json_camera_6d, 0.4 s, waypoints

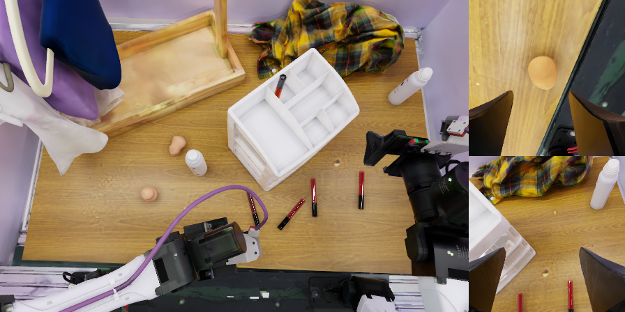R 323 -38 608, 4 -83 55, 99 12 10, 86. L -71 222 717, 24 18 95, 21 95 -23, 66. Camera 826, 1 -24 -97
{"right": {"position": [0.323, -0.038, 0.608], "rotation": [0.154, -0.538, -0.829, 0.987, 0.122, 0.104], "gripper": 0.086}, "left": {"position": [-0.071, 0.222, 0.717], "rotation": [0.947, -0.256, -0.192, 0.210, 0.950, -0.231], "gripper": 0.066}}

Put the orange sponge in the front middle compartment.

{"right": {"position": [0.323, -0.038, 0.608], "rotation": [0.154, -0.538, -0.829, 0.987, 0.122, 0.104], "gripper": 0.086}, "left": {"position": [-0.070, 0.235, 0.771], "rotation": [0.946, -0.267, -0.184, 0.222, 0.947, -0.232], "gripper": 0.066}}
